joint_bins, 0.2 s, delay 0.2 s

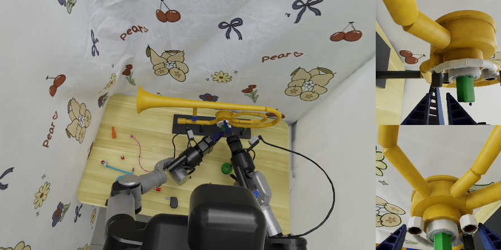R joints -11 -17 20 -94 29 7 26, 533 -102 180, 96 26 -10, 0 -34 -94, 80. L joints -46 22 -71 -56 62 -34 9, 509 -84 145, 73 -69 -1, 2 1 100, 21. Camera 20 56 1292, 41 2 -91, 7 -100 1

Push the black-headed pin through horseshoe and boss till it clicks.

128 128 128 128 128 128 128 195 128 128 128 129 127 127 127 0
